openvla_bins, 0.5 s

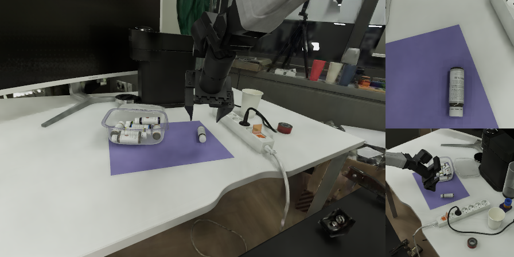R 32 -28 546, -12 41 90, 99 6 11, 68. Camera 307, 10 -90 -43

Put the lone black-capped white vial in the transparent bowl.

128 129 128 128 128 128 235
